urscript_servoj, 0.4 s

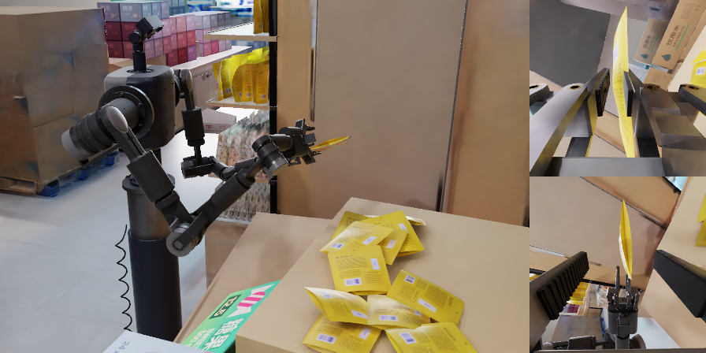R joints -58 86 95 -104 68 85 25, 593 -64 489, 43 88 -22, 28 -36 -89, 74. L joints -96 -90 153 -94 108 49 -27, 575 44 431, 90 -24 37, 27 -37 -89, 16. Camera 615 -1772 988, -10 93 -34, 99 11 0
servoj([-1.0169, 1.4981, 1.6601, -1.8066, 1.1807, 1.4911, 0.4315]) # right
rq_move(2) # right
servoj([-1.6777, -1.5733, 2.6736, -1.6331, 1.8888, 0.8557, -0.4766]) # left
rq_move(199) # left

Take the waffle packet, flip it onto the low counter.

servoj([-1.0132, 1.5301, 1.6321, -1.7561, 1.1477, 1.4479, 0.4008]) # right
rq_move(37) # right
rq_move(215) # left
